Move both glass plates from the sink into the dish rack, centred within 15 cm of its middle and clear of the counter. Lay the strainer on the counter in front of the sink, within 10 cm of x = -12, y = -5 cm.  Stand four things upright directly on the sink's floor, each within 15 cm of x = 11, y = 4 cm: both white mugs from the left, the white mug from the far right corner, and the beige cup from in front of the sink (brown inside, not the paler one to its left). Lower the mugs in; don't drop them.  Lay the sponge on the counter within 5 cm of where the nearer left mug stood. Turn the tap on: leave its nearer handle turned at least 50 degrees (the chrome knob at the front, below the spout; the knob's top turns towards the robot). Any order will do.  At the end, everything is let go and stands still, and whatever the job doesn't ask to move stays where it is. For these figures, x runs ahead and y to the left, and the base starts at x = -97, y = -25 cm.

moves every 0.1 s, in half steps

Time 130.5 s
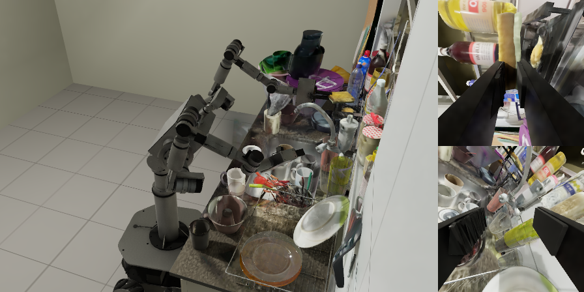C535 R579747588574525563558429460065e465690553 L639732696597502477497600494013e512693742 E498542

L476480495489490498500e485498499
L476486502492486500500e484496500
L473492508492484500500e485498497
L471504515493484504500e484496500
L470512522496482507500e482496500
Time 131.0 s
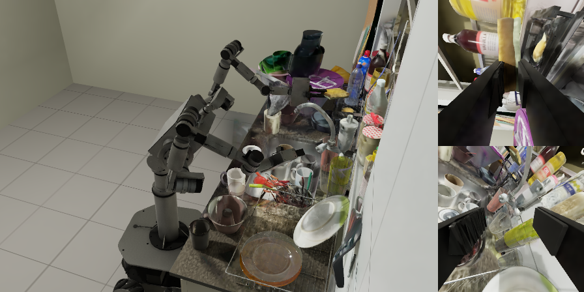C535 R579747588574525563558429460065e465690553 L632730698600501491498599486016e508693742 E498542

L467520524498482511500e482496500
L465530525499482513500e482496502
L463536527501482514500e484498500
L462544530504484518500e484498502
L459546528504486518500e486498503
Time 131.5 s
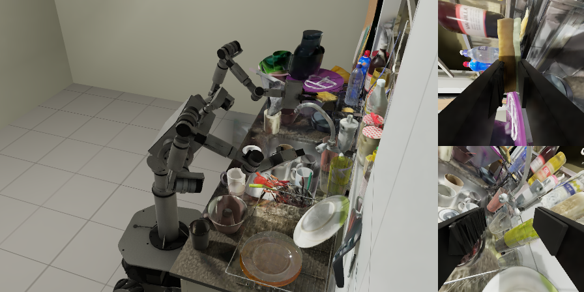C535 R579747588574525563558429460065e465690553 L623739706599514508487598486016e504692742 E498542

L459546526504486518500e486498501
L460544522504488518500e488498501
L463542519504490518500e490498500
L471534515505492513500e492498500
L478524511504496509500e494500501
